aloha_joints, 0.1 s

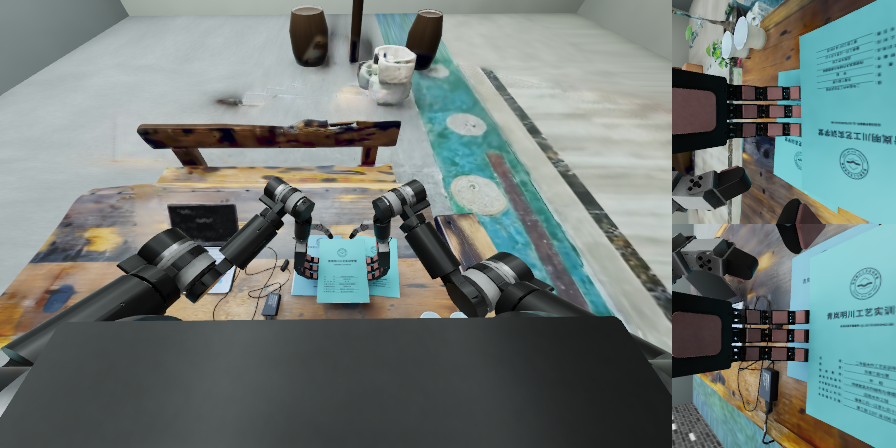R joints 142 -105 -113 -48 0 106 116, 515 -68 188, 75 24 -61, -66 20 -73, 117, tips -37 85 167, 82 204 221, 79 233 197, 77 252 165. L joints 28 106 132 38 -21 -102 54, 517 28 186, 78 -29 -56, 62 17 77, 118, tips -32 -92 165, 69 -214 207, 65 -237 178, 60 -259 149. Torso joints 16. Base. Camera 112 2 963, 55 0 -84, -1 -100 0
[0.493, 1.855, 2.301, 0.665, -0.370, -1.781, 0.940, 0.96, -0.032, -0.092, 0.165, 0.069, -0.214, 0.207, 0.065, -0.237, 0.178, 0.060, -0.259, 0.149, 2.481, -1.832, -1.980, -0.839, 0.006, 1.851, 2.024, 1.00, -0.037, 0.085, 0.167, 0.082, 0.204, 0.221, 0.079, 0.233, 0.197, 0.077, 0.252, 0.165, 0.016, 0.000, 0.000, 0.000]

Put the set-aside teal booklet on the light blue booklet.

[0.493, 1.855, 2.301, 0.665, -0.370, -1.781, 0.940, 0.96, -0.032, -0.092, 0.164, 0.068, -0.215, 0.207, 0.064, -0.237, 0.178, 0.060, -0.259, 0.150, 2.481, -1.832, -1.980, -0.839, 0.006, 1.851, 2.024, 1.00, -0.037, 0.085, 0.166, 0.082, 0.205, 0.221, 0.080, 0.233, 0.197, 0.077, 0.253, 0.165, 0.016, 0.000, 0.011, 0.000]
